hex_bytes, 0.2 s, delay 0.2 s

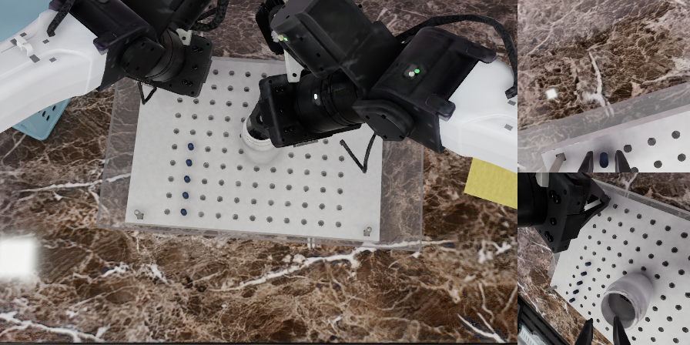R 0 734 269, -53 83 14, 82 47 33, 16. L -102 823 370, 13 94 31, 94 -2 -34, 18. Camera 875, -1 96 27, 100 1 0

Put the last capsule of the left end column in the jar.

83680974E7CC8837ECDDF80D80D7DE808810803FCF
